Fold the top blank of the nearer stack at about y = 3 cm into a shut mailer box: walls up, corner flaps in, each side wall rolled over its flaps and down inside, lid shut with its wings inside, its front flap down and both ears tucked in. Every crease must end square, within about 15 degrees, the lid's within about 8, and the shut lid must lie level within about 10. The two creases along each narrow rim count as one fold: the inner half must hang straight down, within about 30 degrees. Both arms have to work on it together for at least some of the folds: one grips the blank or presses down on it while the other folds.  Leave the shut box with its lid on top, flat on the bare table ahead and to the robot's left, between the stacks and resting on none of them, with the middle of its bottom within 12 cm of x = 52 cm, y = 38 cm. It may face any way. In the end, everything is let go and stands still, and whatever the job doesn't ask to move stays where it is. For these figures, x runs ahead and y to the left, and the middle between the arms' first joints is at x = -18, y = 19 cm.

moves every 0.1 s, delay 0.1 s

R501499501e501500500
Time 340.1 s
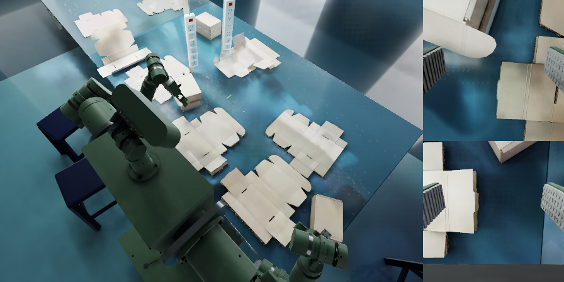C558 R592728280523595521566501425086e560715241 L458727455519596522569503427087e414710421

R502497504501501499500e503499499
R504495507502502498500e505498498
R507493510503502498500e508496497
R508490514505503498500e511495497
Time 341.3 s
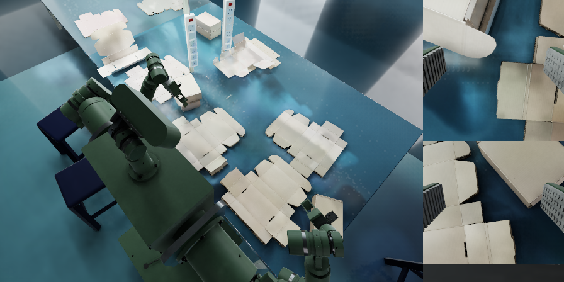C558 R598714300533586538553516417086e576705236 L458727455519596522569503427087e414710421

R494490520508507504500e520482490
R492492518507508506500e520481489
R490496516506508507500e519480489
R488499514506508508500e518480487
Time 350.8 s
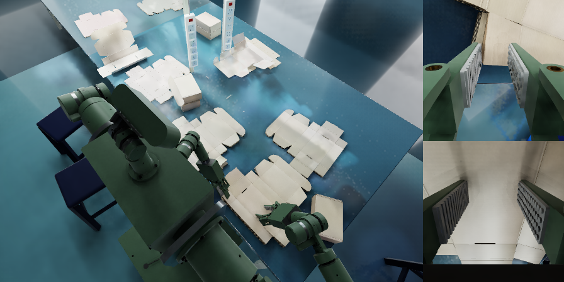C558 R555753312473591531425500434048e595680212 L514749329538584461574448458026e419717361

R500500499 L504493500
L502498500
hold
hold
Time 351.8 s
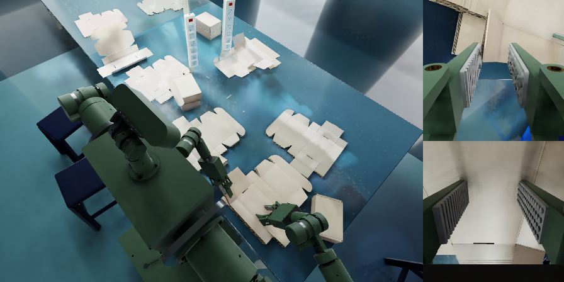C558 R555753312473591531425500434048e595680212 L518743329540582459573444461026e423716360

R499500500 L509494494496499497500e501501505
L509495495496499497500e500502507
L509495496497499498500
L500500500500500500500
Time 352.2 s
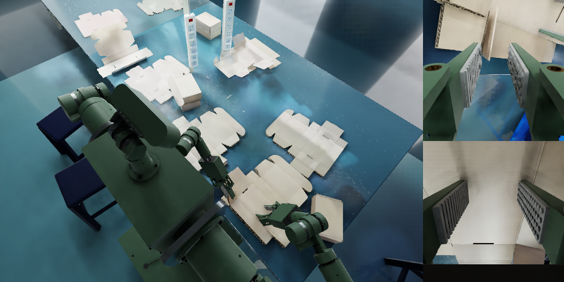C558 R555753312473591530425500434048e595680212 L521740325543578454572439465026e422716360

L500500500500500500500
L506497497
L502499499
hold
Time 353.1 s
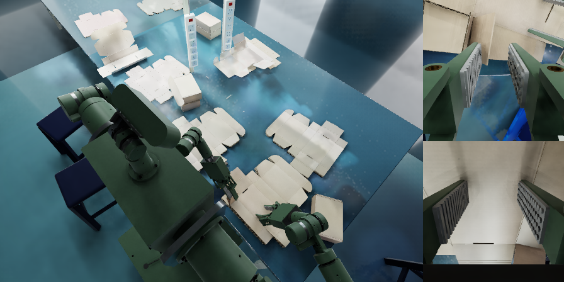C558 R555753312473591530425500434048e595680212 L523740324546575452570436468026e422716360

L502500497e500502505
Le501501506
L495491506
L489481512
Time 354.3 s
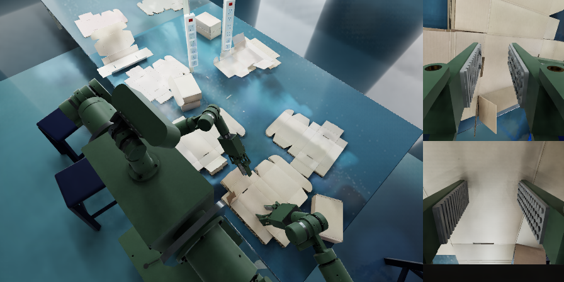C558 R555753312473591530425500434048e595680212 L543737353545578456559437450026e440708384

L530511537511505500500e522476534
L527521532516504504500
L526523527517504505500
L526523526517504505500
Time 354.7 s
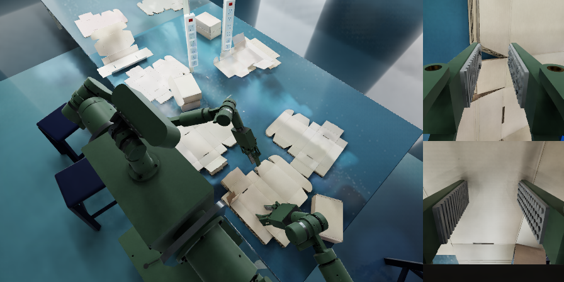C558 R555753312473591530425500434048e595680212 L556744369541586468556449435026e450698395

L514513515509502503500
L503501504e503494506
Le500499505
hold
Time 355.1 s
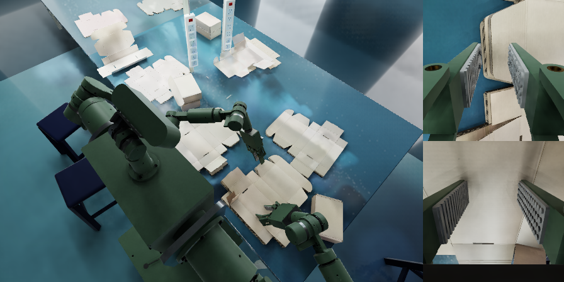C558 R555753312473591530425500434048e595680212 L561748373537590477556458428026e456690397

hold
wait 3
L502505498
L505510496
L505511496
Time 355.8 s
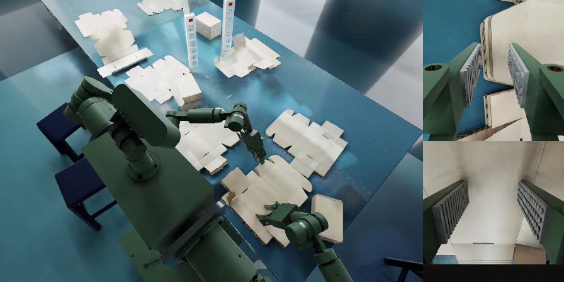C558 R555753312473591530425500434048e595680212 L562749373537590477556458428026e457690397

L505510496
L503506497e502496506
Le500497507
L501500499
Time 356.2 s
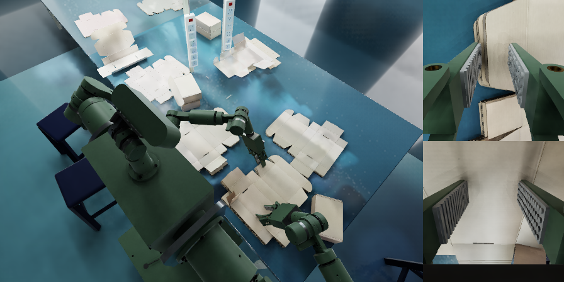C558 R555753312473591530425500434048e595680212 L563753371537590477556458428026e457689397

L503500496
L503498497498501499500
L503496498496502499500
L502494499493502498500e496500515
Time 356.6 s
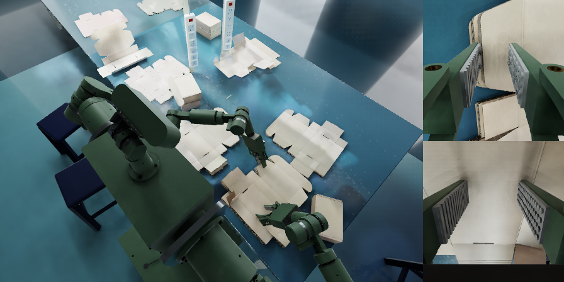C558 R555753312473591530425500434048e595680212 L564752370537589474555457429026e457689398

L501492500490501496500e491505518
L501492502487501495500
L501491499486501494500
L503490498487500495500
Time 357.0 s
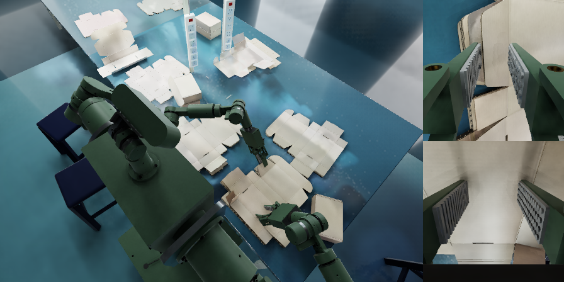C558 R555753312473591530425500434048e595680212 L565748370542581459550441436026e455690403

L504491497487500496500
L504496497492500497500
L503503497497500499500
L501509497
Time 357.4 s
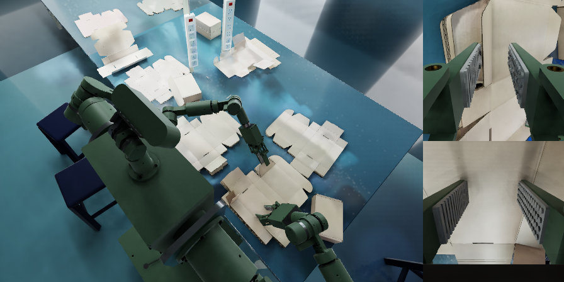C558 R555753312473591530425500434048e595680212 L567746368546571447547430446026e452692405

L501512498
L500508499500500500485
L500501500500500500485
L500499501500500500479
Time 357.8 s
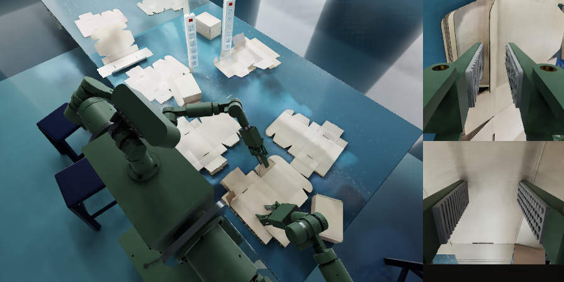C558 R555753312473591530425500434048e595680212 L567749367546571447546430446014e452693404

L500499501500500500493
hold
hold
hold
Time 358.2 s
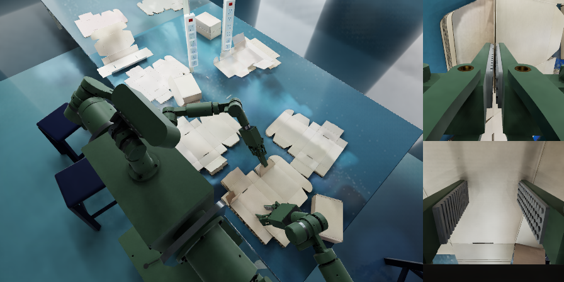C558 R555753312473591531425500434048e595680212 L567749367546571447546429446002e451694404

R500501500
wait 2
L497490499503500488499
L493480497505501476499
L488481494506503473499
L487483493507504474499
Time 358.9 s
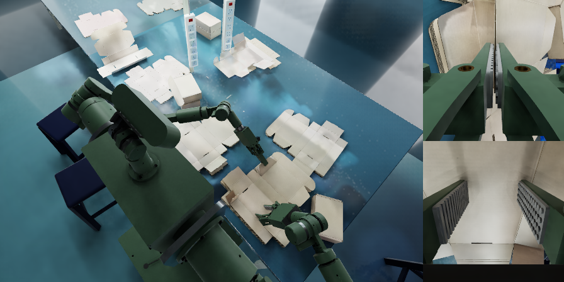C558 R555753312473591531425500434048e595680212 L566742367561561449528423442002e439705403

L485483491507505473499
R500500499 L484485489508506473499
L482486488508507473499
L481487487509508474499
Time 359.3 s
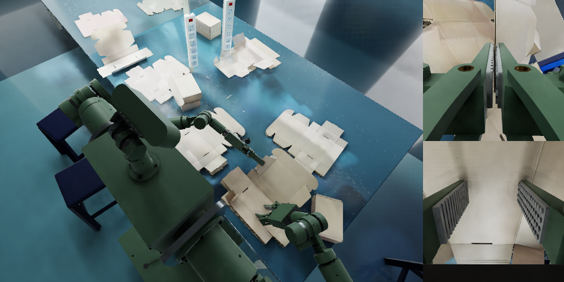C558 R555753312473591531425500434048e595680212 L560734363578536449489427432002e419717401

L481489486510510475499
L481492485511511475499
R500500500 L480495486512512475499e491501501
L480496484512513476499e500503490
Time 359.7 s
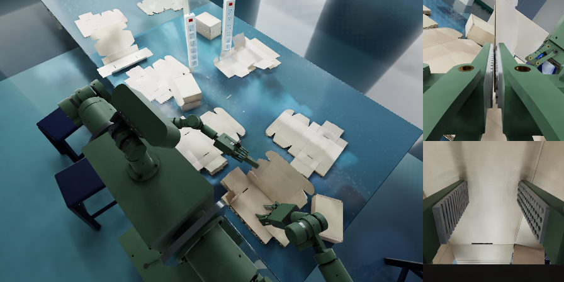C558 R555753312473591531425500434048e595680212 L551729357579512440452451427002e408719406

L490497491506507487499
L498499498
L500500499500500500514
L501500499500500500512
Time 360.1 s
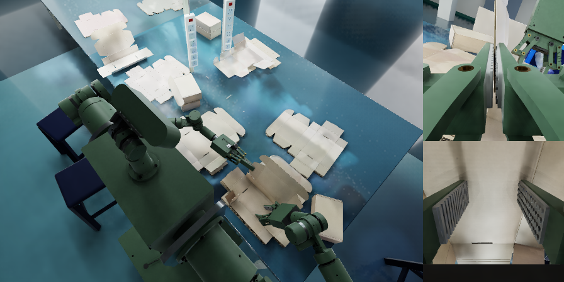C558 R555753312473591530425500434048e595680212 L548728354575505434439466429002e408720404

L501500499500500500523
L500499499500500500516
L493499505500500500514
L486499511500500500507
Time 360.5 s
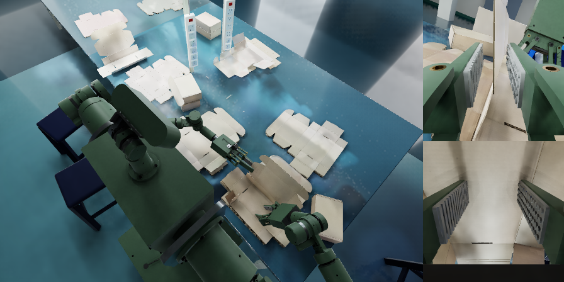C558 R555753312473591530425500434048e595680212 L547728354575505434439466429024e407720404

L482500516
L478500519
L488500511
L498501502
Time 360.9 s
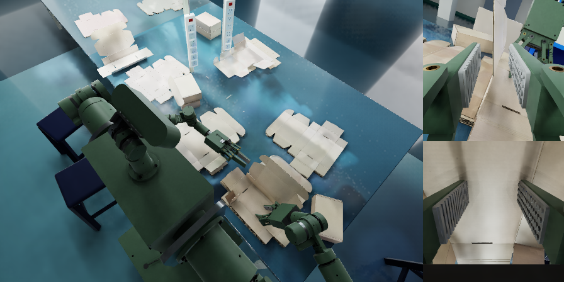C558 R555753312473591530425500434048e595680212 L540728361575505434439466429027e401720407

hold
hold
L502506501510504504495
L504513502521507508495
L505514504524508508489
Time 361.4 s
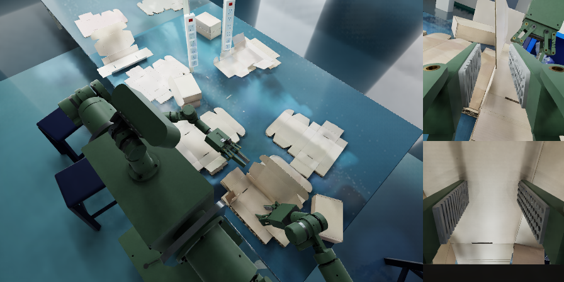C558 R555753312473591530425500434048e595680212 L540730361571516432438470428025e403717413

R501499500 L505513503523508508493
L505512504522508509490
L505512504523508509494
L506512504524508508492e543478505
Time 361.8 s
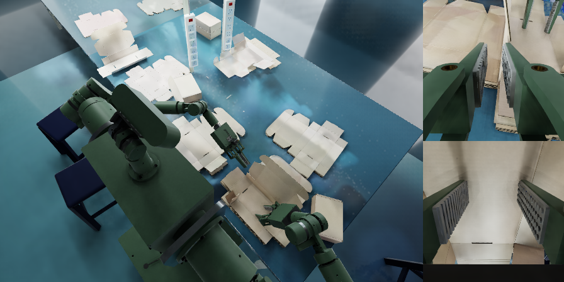C558 R555753312473591530425500434048e595680212 L541737363558549435431487428012e416707425

L506512504523509508500e545479496
R500500500 L505508502517506507494
L505504501511504504500
L505505496506502502500e515501485
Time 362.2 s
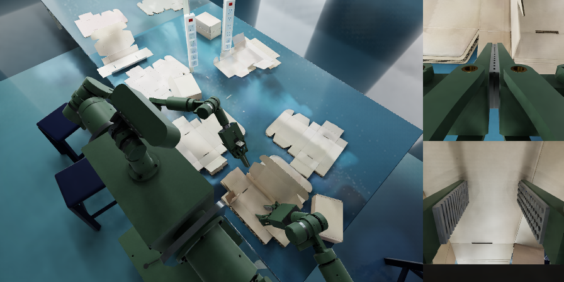C558 R555753312473591530425500434048e595680213 L543742364545572448425499434000e432699425

L506505491e507510479
L505506487
L505506488
L506507488
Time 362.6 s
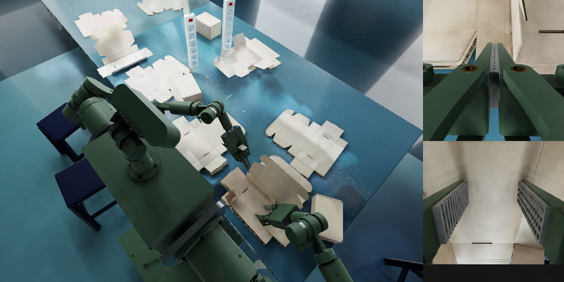C558 R555753312473591530425500434048e595680212 L545745361544574450424501435000e436701419

R500501500 L506507489e505509479
L498504490e499512479
L492501490
L490501492
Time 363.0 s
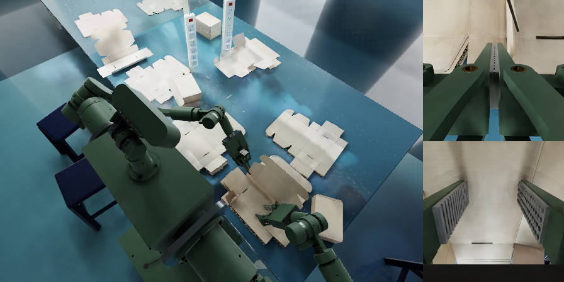C558 R555753312473591530425500434048e595680212 L546747356544574450424501435000e437704413

L489501491
L490501490e493511485
L491501488e494512481
L494500486
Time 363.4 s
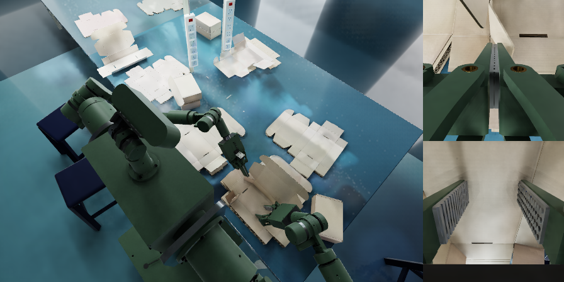C558 R555753312473591530425500434048e595680212 L541747352544575450424501435000e434707410

L496500486
L498501485
L500501485e501507478
L502500486e503506475
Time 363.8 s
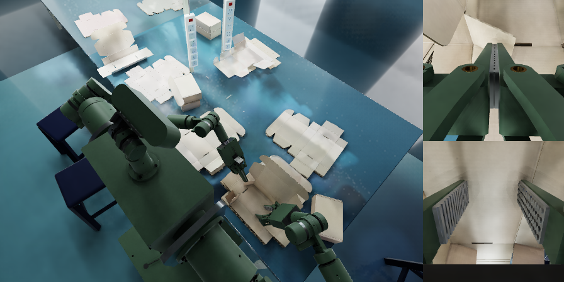C558 R555753312473591530425500434048e595680212 L540748347544575450424501435000e433710405

L504499485
L503500492
L501500498
hold
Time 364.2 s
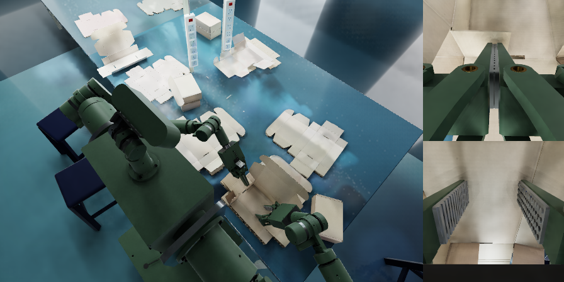C558 R555753312473591530425500434048e595679212 L541748342544574450424501435000e434711399

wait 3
R502487494500500500495 L494490506
R504475487500500500495 L487480513499501501500
R505477486500505502492 L492480505501501502514
R505482486498510504500 L497482494504500503507e517493487
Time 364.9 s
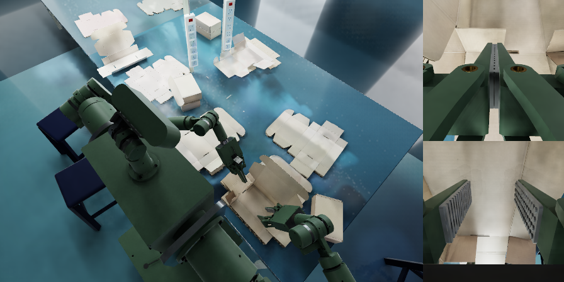C558 R556747308473591531424499435042e595677209 L538742345543575449424500435000e435710400

R504490483495519509500 L499476485506500505509e527487477
R503496483494527512500 L500471479507500506500
R503499481493529513500 L502480485505500503500
R503499481493530513500 L503493493
